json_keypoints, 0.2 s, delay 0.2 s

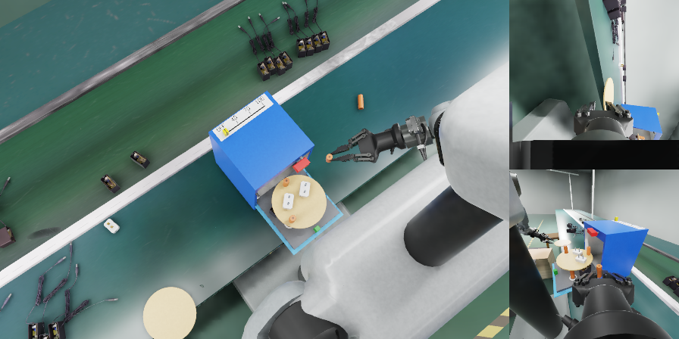R 245 -142 174, 37 79 -48, 92 -39 7, 15. L 81 518 0, 80 -46 -39, 34 -19 92, 32. Camera 89 247 1242, 22 -18 -96, -58 -81 1
{"right": {"points": [199.8, -237.1, 231.9, 228.6, -135.0, 173.2, 261.0, -148.8, 175.5]}, "left": {"points": [-15.4, 572.3, 46.3, 89.6, 512.7, 24.2, 72.0, 522.7, -24.2]}}

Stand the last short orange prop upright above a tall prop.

{"right": {"points": [159.8, -202.4, 241.4, 199.6, -101.1, 189.8, 217.6, -109.8, 190.6]}, "left": {"points": [-15.5, 572.4, 46.2, 89.5, 512.7, 24.1, 72.0, 522.6, -24.2]}}
